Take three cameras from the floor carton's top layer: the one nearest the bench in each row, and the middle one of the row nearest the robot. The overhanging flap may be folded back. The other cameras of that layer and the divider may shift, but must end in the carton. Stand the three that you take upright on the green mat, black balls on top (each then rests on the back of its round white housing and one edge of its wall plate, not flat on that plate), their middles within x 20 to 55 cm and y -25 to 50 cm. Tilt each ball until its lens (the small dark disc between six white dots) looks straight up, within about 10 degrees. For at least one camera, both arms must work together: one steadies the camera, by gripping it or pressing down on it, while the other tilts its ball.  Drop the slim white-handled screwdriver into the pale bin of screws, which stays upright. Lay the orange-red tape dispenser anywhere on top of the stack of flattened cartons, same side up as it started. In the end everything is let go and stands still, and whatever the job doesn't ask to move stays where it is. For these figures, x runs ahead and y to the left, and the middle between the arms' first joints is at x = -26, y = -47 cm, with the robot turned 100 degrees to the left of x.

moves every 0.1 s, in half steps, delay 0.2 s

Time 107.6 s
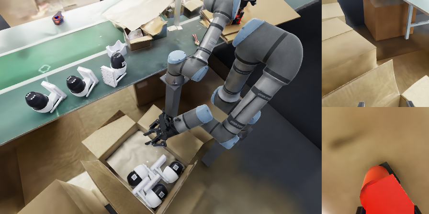C558 R667720620500600499499499400049 L480697328416552483480500598044

R500496500500500500514
hold
hold
hold
hold
hold
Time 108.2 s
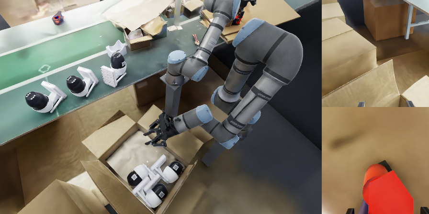C558 R667720620500600500499500400067 L480697328416552483480500598044

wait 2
R500488500
R500472500
R498442498
R495416497
R480380487
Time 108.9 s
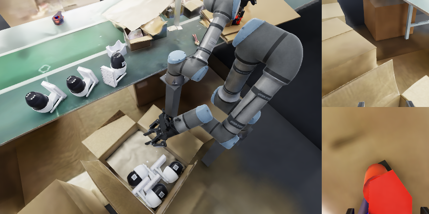C558 R667719620500600500499500400067 L480697328416552483480500598044

R464354479
R458358476
R456372477
R467408483
R478442489
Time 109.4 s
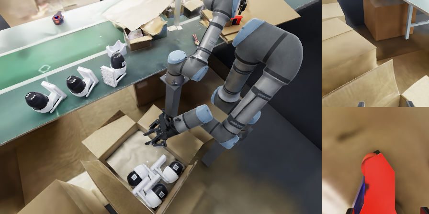C558 R664702618500600499499499400067 L480697328416552483480500598044

R487466494
R493482497
R496490499
R496494501
R498496500
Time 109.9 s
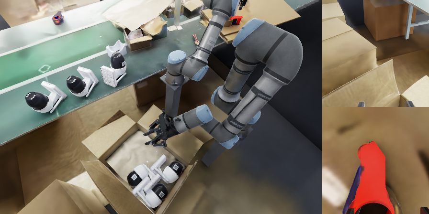C558 R661693616500600499499499400067 L480697328416552483480500598044

hold
hold
hold
hold
hold
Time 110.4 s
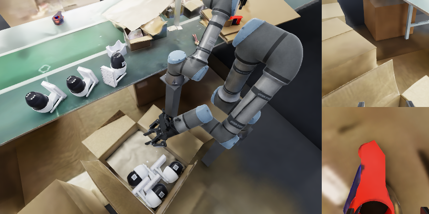C558 R661692616500600500499500400067 L480697328416552483480500598044

hold
hold
hold
hold
hold
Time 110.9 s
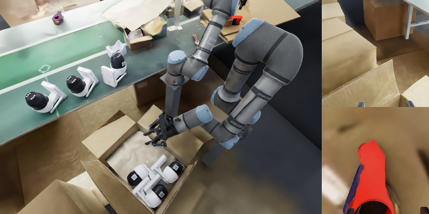C558 R660693616500600500499500400067 L480697328416552483480500598044

hold
hold
hold
hold
hold
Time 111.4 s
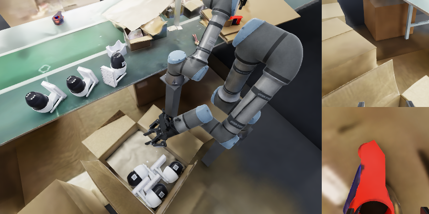C558 R661692616500600500499500400067 L480697328416552483480500598044

done
